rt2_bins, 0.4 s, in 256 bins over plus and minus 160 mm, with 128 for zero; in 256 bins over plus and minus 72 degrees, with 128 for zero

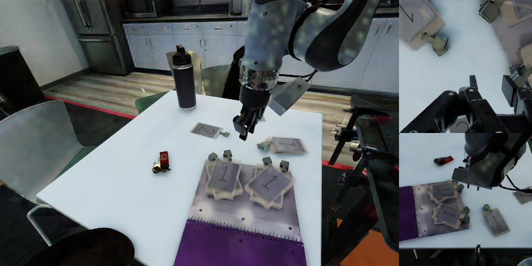R 489 74 103, 8 -7 -99, 33 94 -4, 36. Camera 403 541 467, 37 -70 -61, -91 -42 -7

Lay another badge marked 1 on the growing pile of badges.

0 148 149 125 128 128 84 151
